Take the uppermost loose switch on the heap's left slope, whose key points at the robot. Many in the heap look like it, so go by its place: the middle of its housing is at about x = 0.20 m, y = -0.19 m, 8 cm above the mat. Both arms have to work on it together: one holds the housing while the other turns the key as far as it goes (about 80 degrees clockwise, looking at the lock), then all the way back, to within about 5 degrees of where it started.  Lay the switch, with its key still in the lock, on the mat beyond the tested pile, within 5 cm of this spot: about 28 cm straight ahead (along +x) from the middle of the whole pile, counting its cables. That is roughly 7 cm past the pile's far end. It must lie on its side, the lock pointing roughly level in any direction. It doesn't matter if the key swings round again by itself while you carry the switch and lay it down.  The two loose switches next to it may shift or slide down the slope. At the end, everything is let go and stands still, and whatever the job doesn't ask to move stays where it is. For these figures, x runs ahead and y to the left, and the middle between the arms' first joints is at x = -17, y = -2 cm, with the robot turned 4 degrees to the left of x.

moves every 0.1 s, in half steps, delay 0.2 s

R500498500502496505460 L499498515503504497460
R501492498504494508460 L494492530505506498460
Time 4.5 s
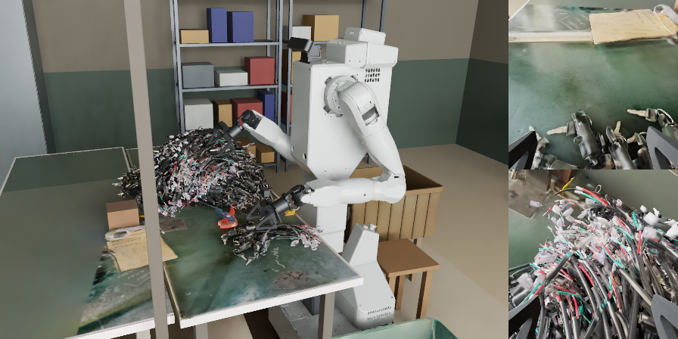C519 R454653756425560472443462573089e583684773 L498689636414538465463502593089e644676698

R503492497505488515460 L491486554509512493460
R503488497510484520469 L488484574512516490481
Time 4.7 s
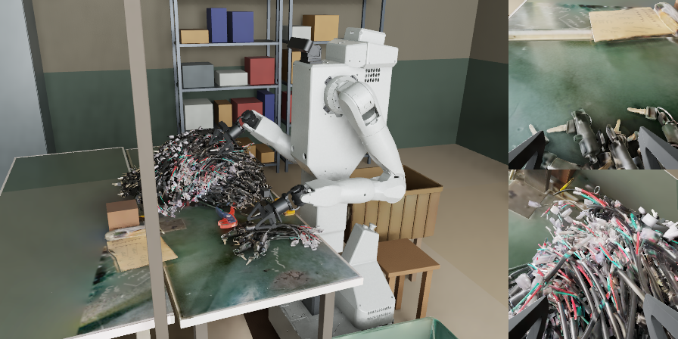C519 R454653756424559472443460572066e583684774 L498689637415539466464502593066e644676698

R505492498509486516485e518502557 L488484564509514493500
R504492499509488516500e512502572 L489484560509514493500
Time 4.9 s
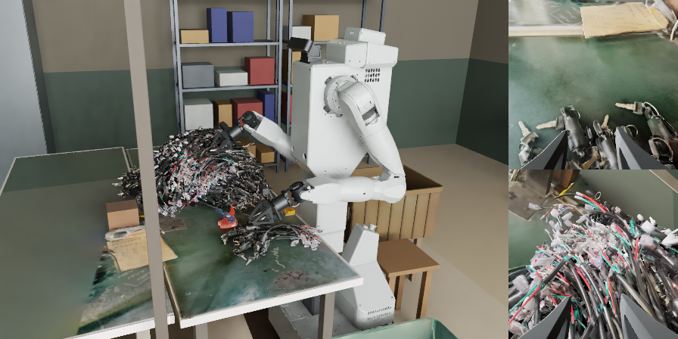C519 R453652755422555470442455568034e585684775 L497688642415544471468500595037e644676698

R503488499512484519500 L488484568512516491500
R504488499510484519500 L488484570512516491500
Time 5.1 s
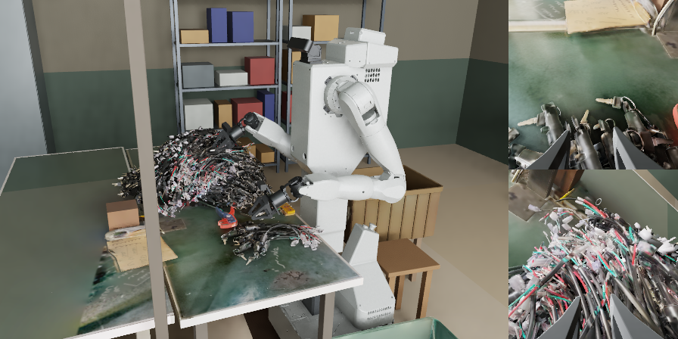C519 R454652755420551468442450565023e587684780 L497687648415547476472498596035e644676698

R505488498508484518500e514496567 L486476569511516493500e487508483
R505488498510484520500e513494577 L485478571512516491500e483510481
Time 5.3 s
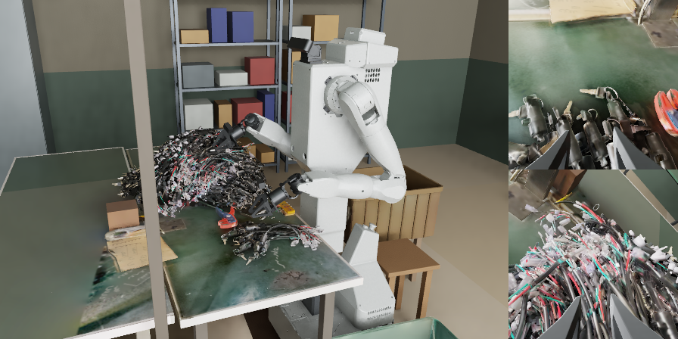C519 R454651755419547466443443559023e588684786 L497687655416552483477495597035e644676698

R504490499513484522500 L487480567512516491500
R505490498512484519500 L485480567510514491500
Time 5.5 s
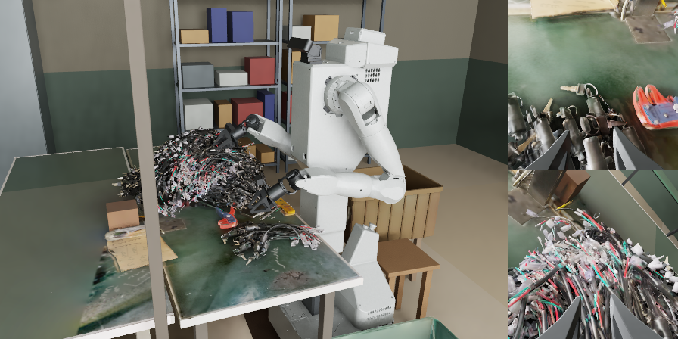C519 R454650754417543463444439556023e590683791 L496686662418556490482492598035e643677697

R506490496510484520500 L485478571512516491500
R503488497510484519500e508492548 L485478571511516493500
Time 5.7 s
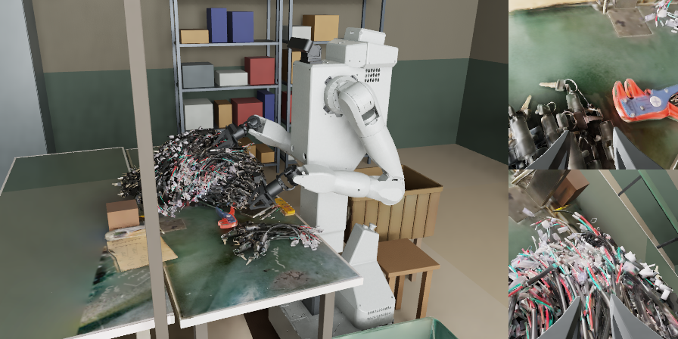C519 R454649755416538461446432549023e591682798 L496685669420559496486489598035e642678696

R504492501510484519500e505490551 L490480571510520491500e476502289
R503492497512484519500 L491482578510522484500e452494266
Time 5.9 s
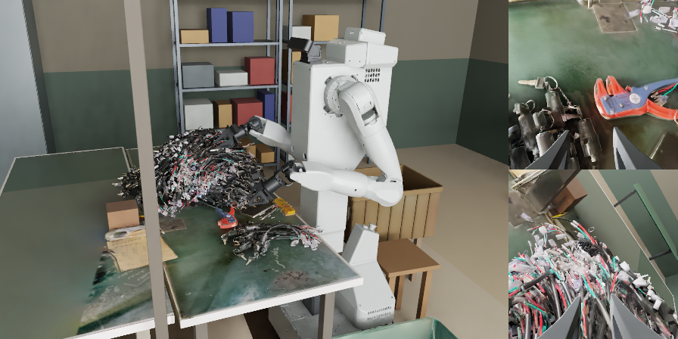C519 R455647754416533458449427545023e593682801 L494683676421561502489484598035e641678692

R503492499510486519500 L492482595512526483500e435492290
R503492497510484519500 L493480604513528481500e416490308
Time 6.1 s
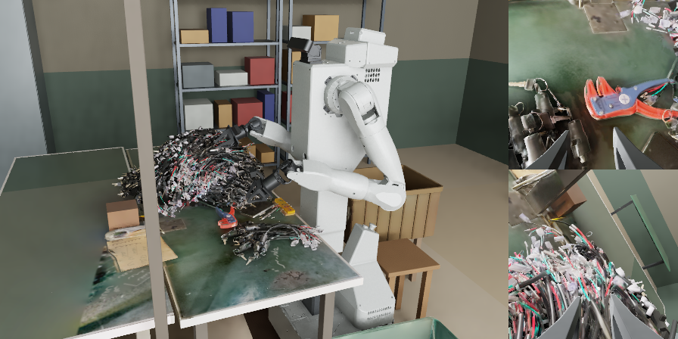C519 R455646754416529454452422539023e593681806 L494682679422562505492482598035e640679681

R503490497512484521500 L493480602514528479500e401490333
R504492499510486519500 L492480593511526483500e400492369
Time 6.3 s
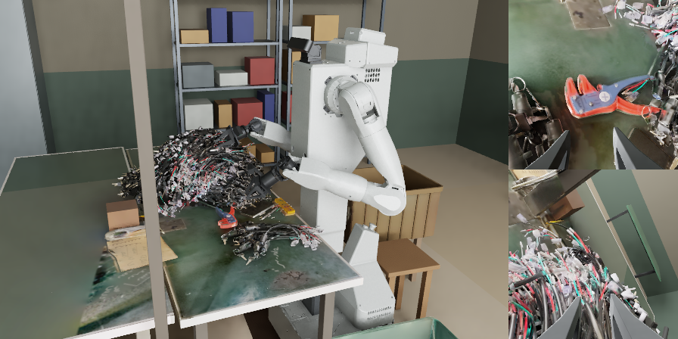C519 R455646754417525451455417534023e594680809 L493681686424564512496478597035e637679669

R505494498510484519500 L490478588510524484500e397494402
R503492499512484519500 L486478586512522485500e398498429
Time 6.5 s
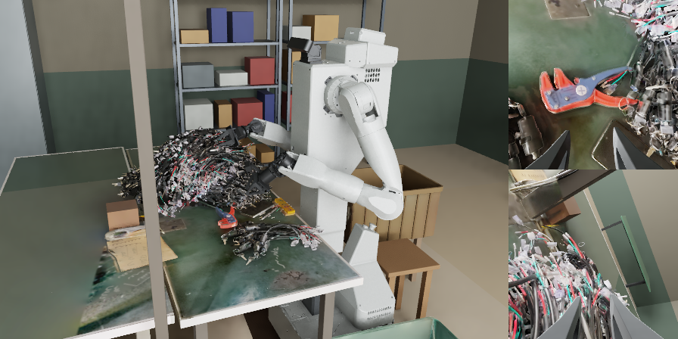C519 R455645753417521448460413529023e594679813 L493680694429568520502474596035e630678658

R503492499510484519500 L484476575512518490500e408500454
R503490499510484519500 L481480572512518490500e414502473
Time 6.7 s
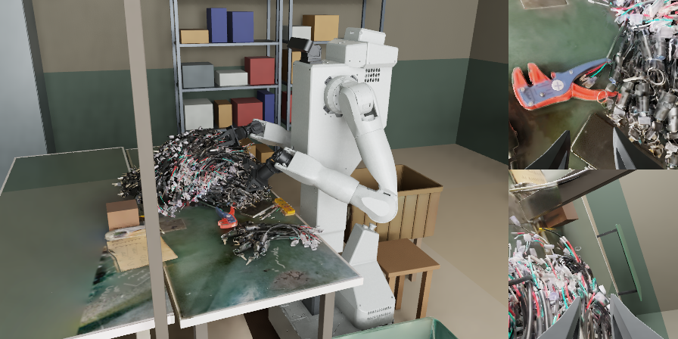C519 R456644753419517444464410524023e594678816 L493678702434570527507470595035e623678650

R503490497512484521500 L481486572512516490500
R503492497512486519500 L483492560509514493500
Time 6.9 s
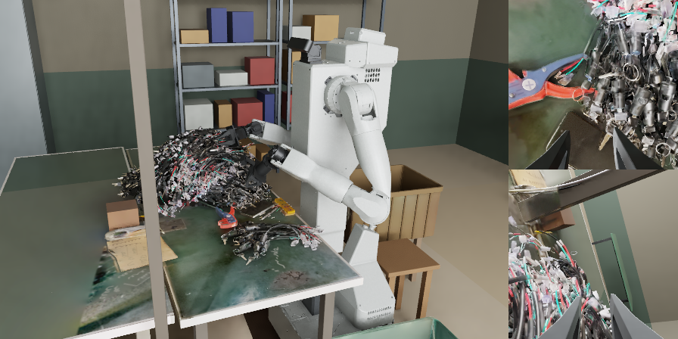C519 R456643753421514440469407519023e594677820 L492677711440572535512465593035e615678647

R503492499512486519500 L484500569512514491500e433500491
R503490499512484519500 L488512574513518488500e430494481
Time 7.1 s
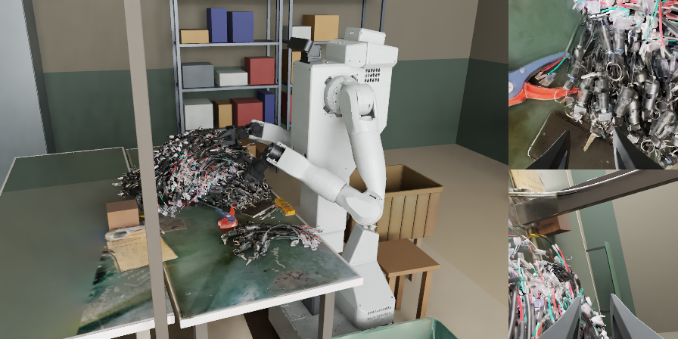C519 R456642753423511437475404514023e593676824 L490676716444573540514461591035e609679647

R503490499510486519500 L480512555510514491500
R501492498509488516500 L475508540506508494500
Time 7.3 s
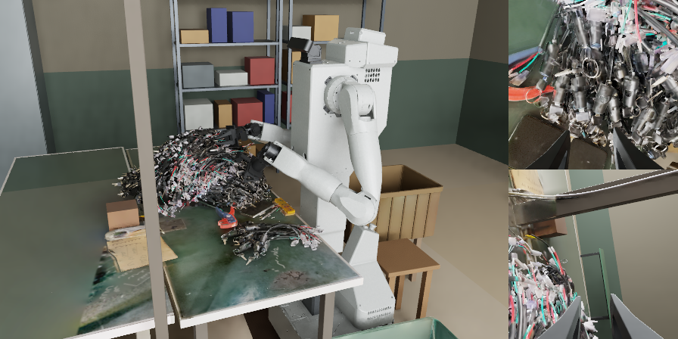C519 R457642752426508433481402510023e592675827 L491677725451573548519455587035e603679647

R501494496508488513500 L485508548506510494500e445488480
R501496498509490512500 L496510552508510494500e443480465
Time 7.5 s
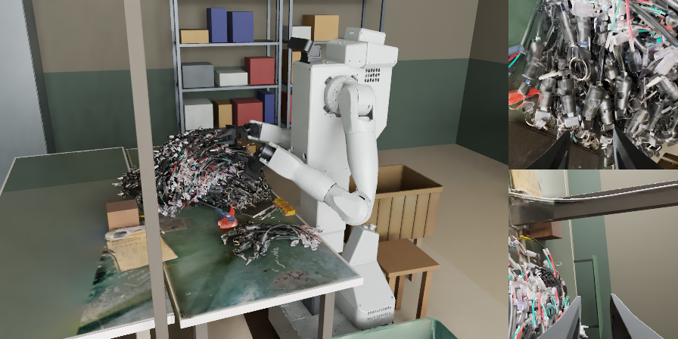C519 R457641752429505430487401506023e591674830 L489679728454573550520454586035e598679646

R500494500507494511500 L487506529505508498500e444476454
R500494500504494508500 L477504500501502498500
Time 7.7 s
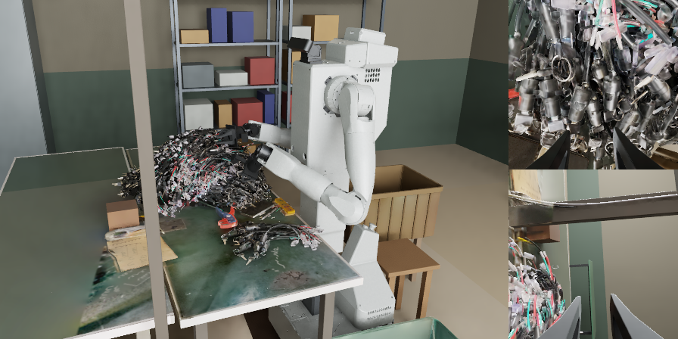C519 R457641752431504428491400503023e590673832 L490680736459572556523449583035e594679646

R503496499502494505500 L487506508
R500496500502496505500 L496506516501504496500e462478465
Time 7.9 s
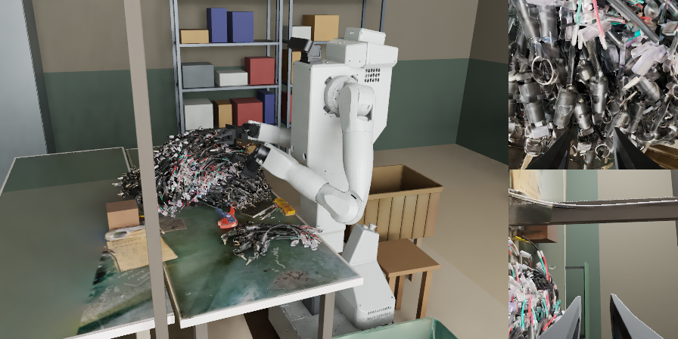C519 R457640752432503426494400501023e589673834 L488680737460572557524448582035e590677643

R501494498502496505500 L501504522503504497500e454470456
R500496500504496506500 L492500512503504499500e449466452
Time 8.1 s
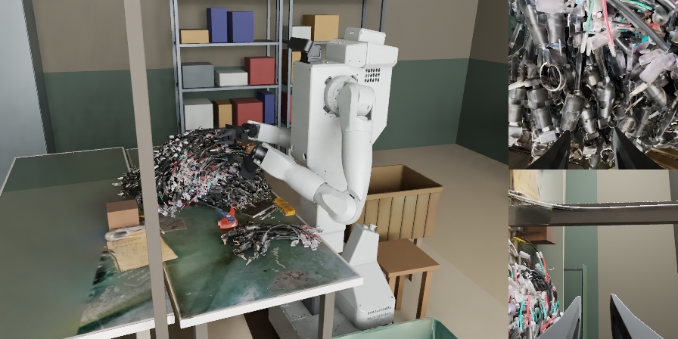C519 R457640752433503425496400500023e588672834 L487681738461572557524448582035e588676641

R500496500504496506500 L477498494499500502500
R500494500 L487504502
